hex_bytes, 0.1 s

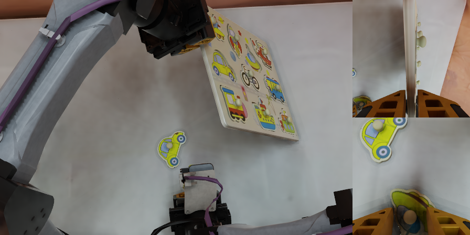R 35 791 104, -7 78 63, 99 0 11, 28. L 36 569 313, 53 84 14, 81 -55 20, 7. Camera 810, 0 95 31, 100 0 0

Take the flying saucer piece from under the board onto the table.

8197F27EB81A81081CB097FE803802800800800FBE
